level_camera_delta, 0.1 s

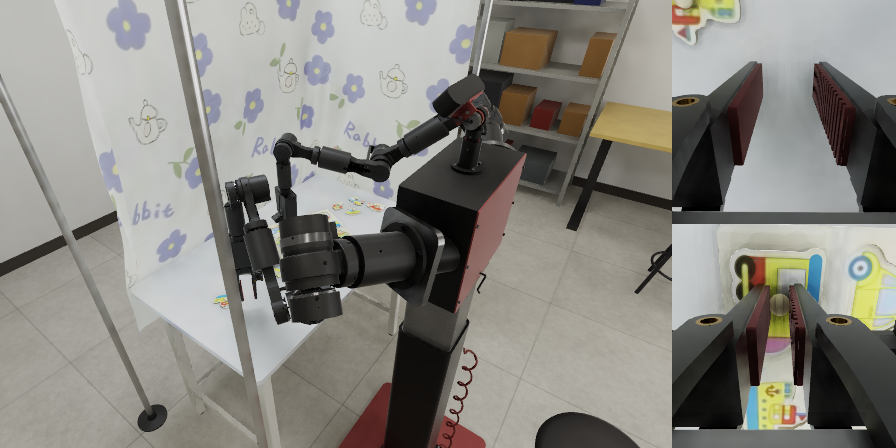R -171 892 1180, -1 100 0, -51 0 86, 11. L -265 869 892, 0 100 1, 97 0 24, 31. Camera 931, 0 56 83, 100 0 0

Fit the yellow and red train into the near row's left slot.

R503513499500499500489 L500500500500500500501
